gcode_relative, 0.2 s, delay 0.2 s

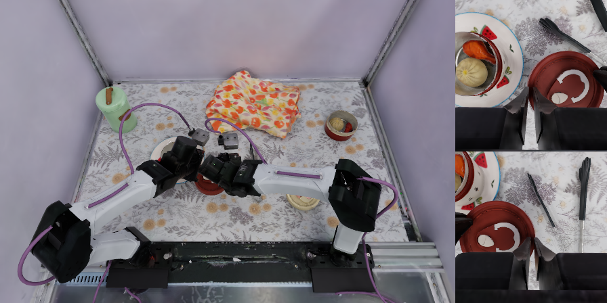R 240 34 110, 72 12 -68, 14 -99 -3, 7. L 259 136 111, 63 -31 -72, -43 -90 1, 8. Camera -176 19 937, 52 2 -86, 0 -100 -2

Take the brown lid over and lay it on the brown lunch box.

T1 G91 G1 X0.1 Y1.8 Z0.0 A0.6 B-0.1 C-0.1 S0.0
T2 G91 G1 X-0.1 Y-0.5 Z0.2 A-0.1 B0.2 C0.1 S20.9
